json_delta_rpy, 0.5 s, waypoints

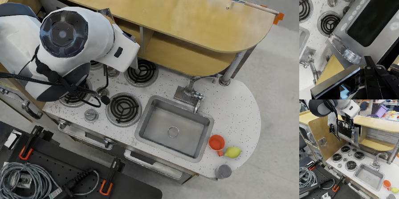R 624 -13 406, 50 12 -86, 69 54 48, 0. Camera 286 -261 1081, 31 14 -94, 42 -91 0

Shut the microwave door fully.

{"arm": {"position": {"x": 35.4, "y": -8.1, "z": -4.8}, "rotation": {"roll": -1.5, "pitch": -0.7, "yaw": -2.4}}}
